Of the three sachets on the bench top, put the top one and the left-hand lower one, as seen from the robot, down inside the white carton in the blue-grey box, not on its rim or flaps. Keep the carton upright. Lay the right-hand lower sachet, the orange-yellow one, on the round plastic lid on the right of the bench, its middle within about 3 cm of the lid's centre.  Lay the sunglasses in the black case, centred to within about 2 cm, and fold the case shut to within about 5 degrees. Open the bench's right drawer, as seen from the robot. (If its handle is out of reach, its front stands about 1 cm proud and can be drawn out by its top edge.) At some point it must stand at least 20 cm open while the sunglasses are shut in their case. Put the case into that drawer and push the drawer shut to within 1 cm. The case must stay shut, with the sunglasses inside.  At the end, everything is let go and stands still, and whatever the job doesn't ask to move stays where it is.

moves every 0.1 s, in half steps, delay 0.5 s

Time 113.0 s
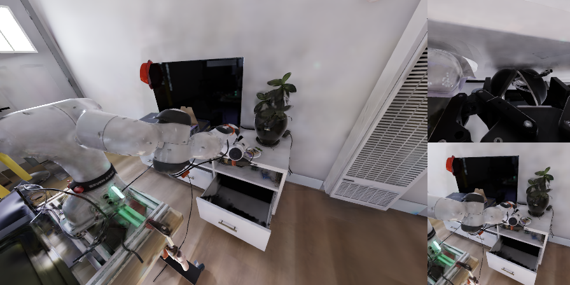C533 R533656467515547587401500517085e460561345

R502506507
R501504506
R502502504
hold
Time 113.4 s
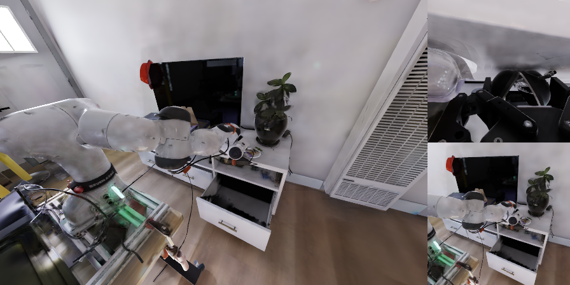C533 R534656469515548587401500517085e460561348

hold
hold
hold
hold
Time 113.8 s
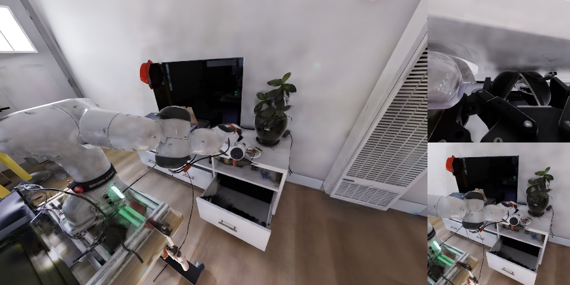C533 R534657470514547587401500515085e460561350

hold
R497494498
R498488496
R498484493500500500490
R496480492500500500490
R496480489500500500486e510470490
R493482490500500500494e510468490
R492486491498500499495
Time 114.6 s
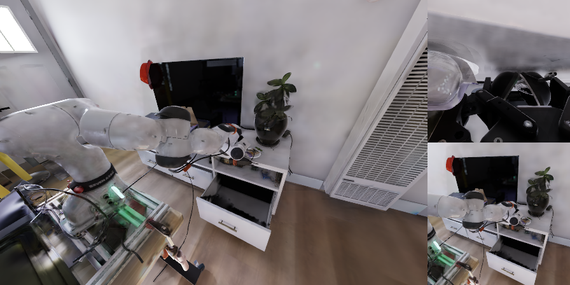C533 R535657470514547587401500515085e460561350

R490490493
R490498497497496500519
R490506500497496500519
R490510503498498499516
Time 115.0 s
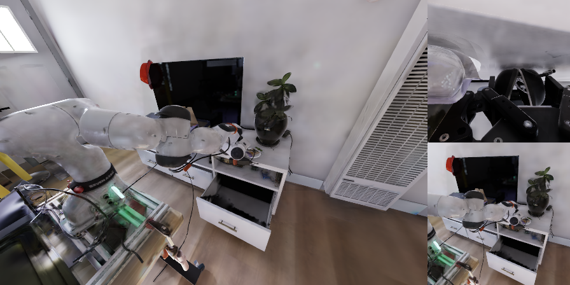C533 R535656470514546588401500516071e460560350

R495506504498498499508e501488516
R498504503e501488516
hold
R506496502
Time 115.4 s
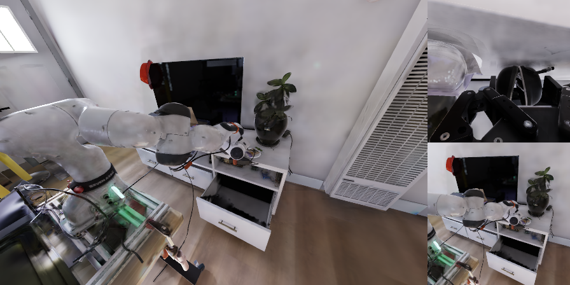C533 R535655469515546587401500517075e460558350

R506494502
R503496502
hold
hold
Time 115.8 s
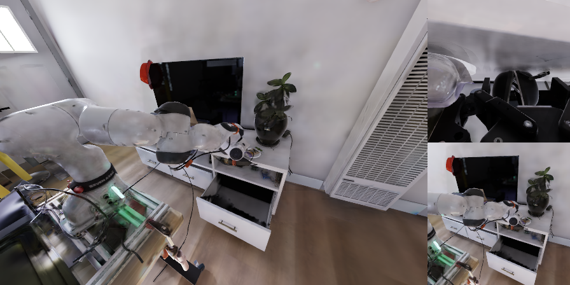C533 R534657469514547587401499516087e460557351

hold
hold
hold
hold
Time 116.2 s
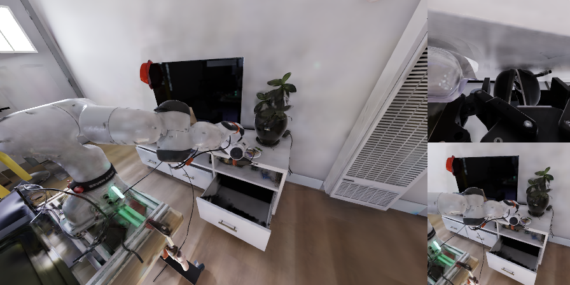C533 R534656469514547587401500516087e461556352

R502502504499498502500
R506504509496494502500
R508506513494492501500
R511504518493492502500
R510504517493494502500e491488548
R506504512495496504500e492492537
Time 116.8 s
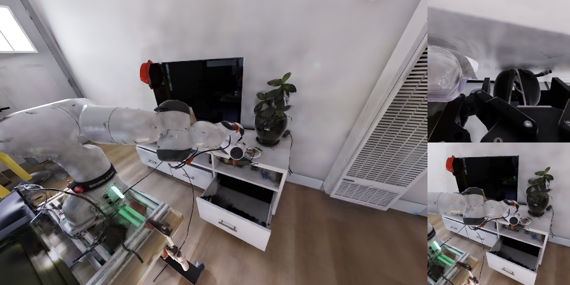C533 R534656469514547587401500515087e460556352

R504504505
R502504501
R500506497
R498508496
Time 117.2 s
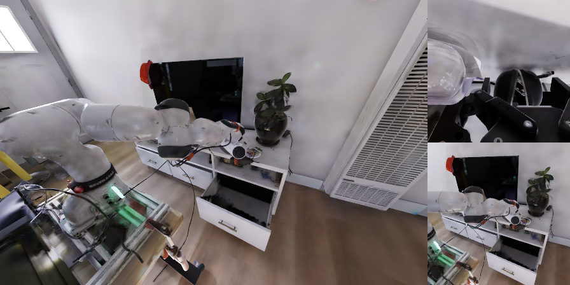C533 R535657471510548587401501511087e460556356

R497508498
R497504500
R496502502
hold
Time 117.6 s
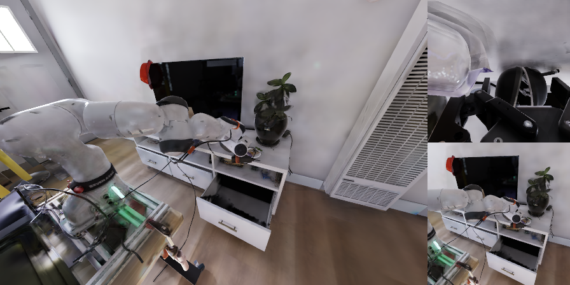C533 R536656472509550586400502509087e459554360

hold
hold
hold
R501498496500500500490
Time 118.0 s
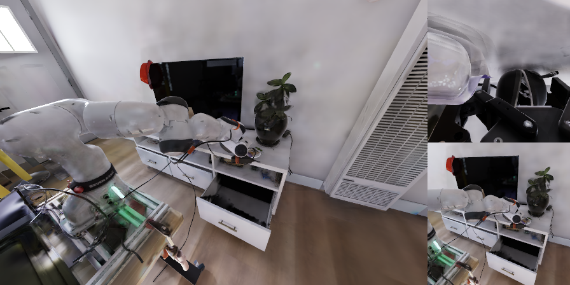C533 R536657472508550586400500510087e459554360

R499494492500500500490
R499490492500500500486
R498488489500500500494
R498484489500500500488
R497482488500500500493e510470490
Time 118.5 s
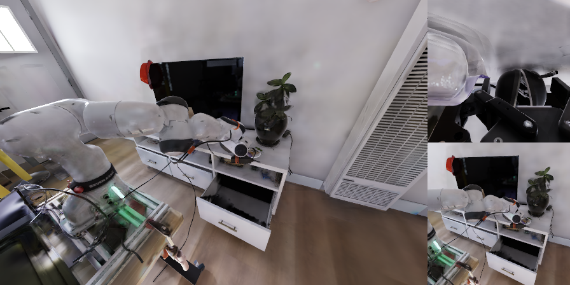C533 R536657472508550586400500510086e459554360

R494482488500500500460e509468492
R494484488498498499460
R490490490497496498460
R489494492498496496460
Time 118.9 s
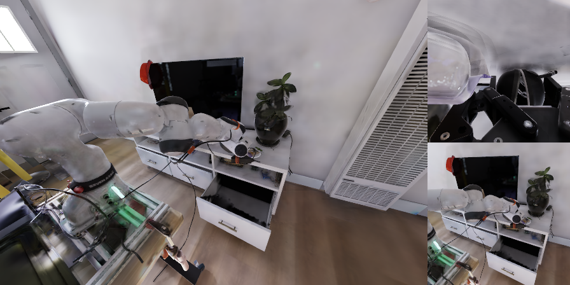C533 R536657472509550586401500510070e459554360

R488494496500496497460
R488494496500496497460
R491494496
R491494496
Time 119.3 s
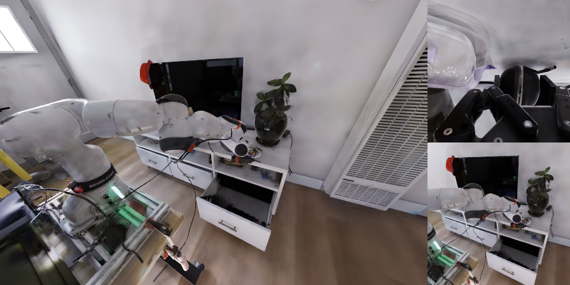C533 R537655471509549586401499512060e460552359

R495494496
R497494498
R500494497
R501496498
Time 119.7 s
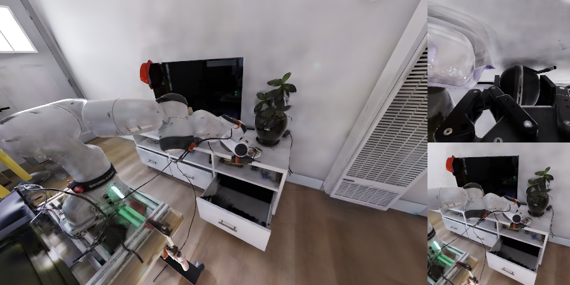C533 R536655471509550586401499511060e460552359

hold
hold
hold
hold
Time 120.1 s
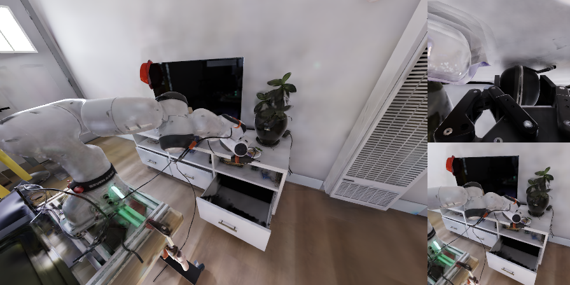C533 R535655470508550586400500509060e460550359

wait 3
R502482501492502501490
R500462500480502503490
R500434497465502504490
R499414492449502504490
R490400480439504504490
R481394468434506505490
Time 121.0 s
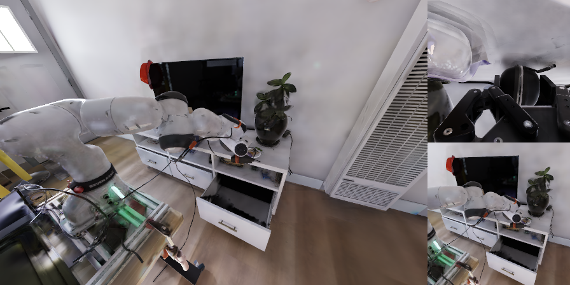C533 R535654470508550586400500509060e461549359

R465408446438512503490
R448428429445516504490
R437446418454518505490
R430462410458520506490
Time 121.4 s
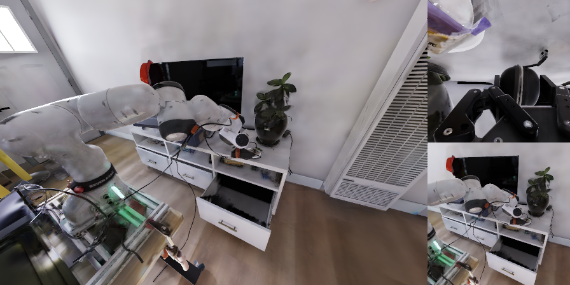C533 R535646470506560580400498508060e460538363

R427466411462520504490
R422464417463518502490
R436466439473514500490
R435468444473514500490
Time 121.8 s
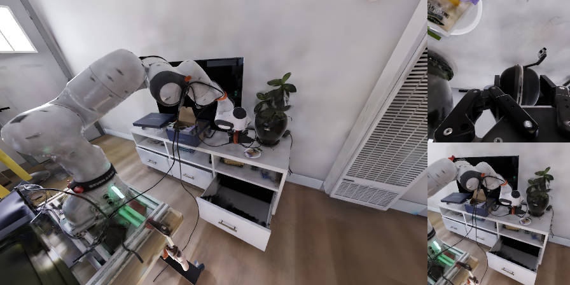C533 R532633467506579562401498512060e453515373

R433472443473516500490
R431476436470516500490
R442478451477514498490
R442488454478512499490
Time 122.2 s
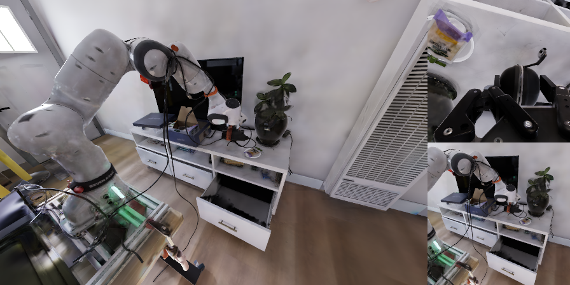C533 R523630454506588547402496521060e445500376

R443500450478512499490
R443512442476514499490
R455510456481510498490
R460520463484510498490
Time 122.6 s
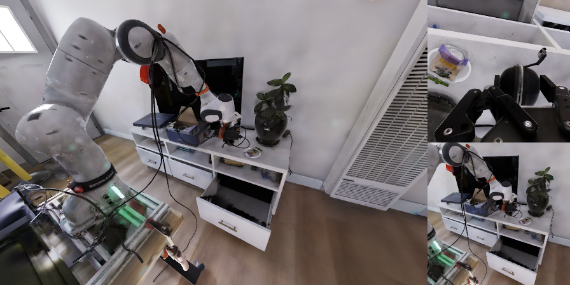C533 R514628443506594534404496529060e437491378

R465532466485510496490
R467544460485510496490
R476538472486506495490e499510514
R481550476488506496490
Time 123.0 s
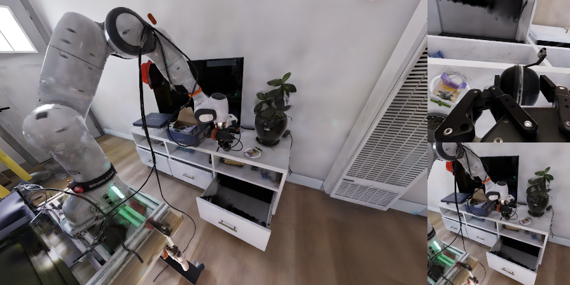C533 R505629433505597524407496536060e431486380

R487560478489506494490
R486574475489508494490
R495566484489504494490
R497574488489504494490
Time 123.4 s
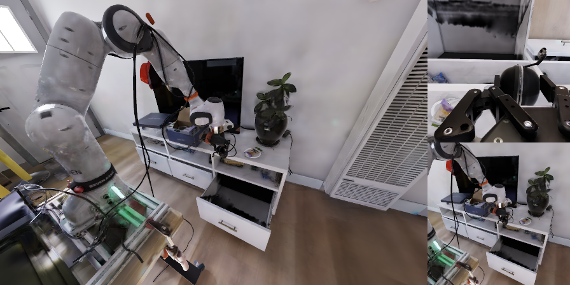C533 R498635424503599516410495542060e429485382

R498578489489504494490
R498586489489506494490
R502576497490504493490
R506582502490504493490
